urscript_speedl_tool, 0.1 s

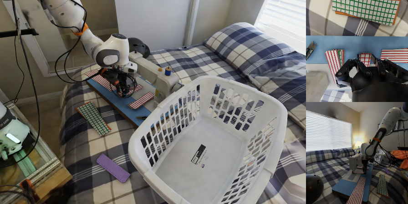R -179 643 728, -9 100 -3, -72 -5 69, 47. Camera 732, 1 70 71, 100 -2 0

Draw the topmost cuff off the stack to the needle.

speedl(in_tool([-0.001, 0.000, 0.006, 0.00, 0.00, 0.00]), a=5)
rq_move(147)
